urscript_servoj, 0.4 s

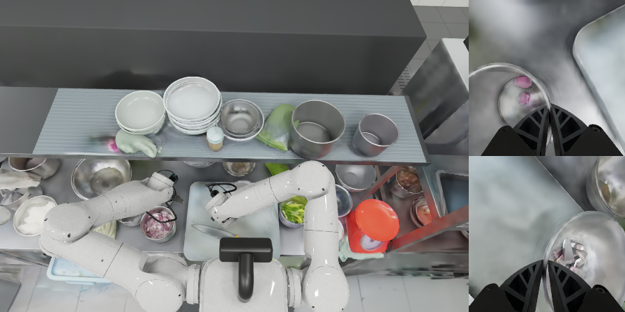R joints 15 -86 -28 -111 156 20 -69, 330 46 92, 39 -6 -92, 61 -73 31, 7. L joints 132 29 -106 -121 -115 36 26, 379 297 79, 30 2 -95, -41 -90 -15, 7. Camera -81 35 1244, 49 0 -87, 2 -100 2
servoj([0.2628, -1.5077, -0.4942, -1.9377, 2.7262, 0.3436, -1.2088]) # right
rq_move(236) # right
servoj([2.3016, 0.4996, -1.8532, -2.1172, -2.0100, 0.6350, 0.4514]) # left
rq_move(236) # left

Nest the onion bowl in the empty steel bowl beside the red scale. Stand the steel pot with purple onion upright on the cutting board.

servoj([0.2816, -1.4929, -0.4878, -1.9546, 2.7380, 0.3503, -1.2098]) # right
rq_move(255) # right
servoj([2.2875, 0.4955, -1.8508, -2.1250, -2.0167, 0.6438, 0.4569]) # left
rq_move(255) # left
